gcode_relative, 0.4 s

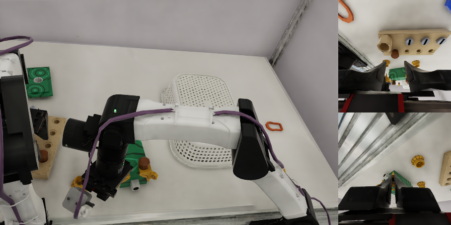R 122 142 72, -14 7 -99, 59 80 -2, 8. L 236 323 80, -1 0 -100, 99 -16 -1, 58. Camera -249 190 731, 66 -24 -71, -15 -97 19

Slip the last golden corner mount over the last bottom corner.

T1 G91 G1 X10.5 Y-8.8 Z-8.5 A0.8 B-1.0 C0.6 S0.0
T2 G91 G1 X0.0 Y0.0 Z0.0 A0.0 B0.0 C0.0 S58.3
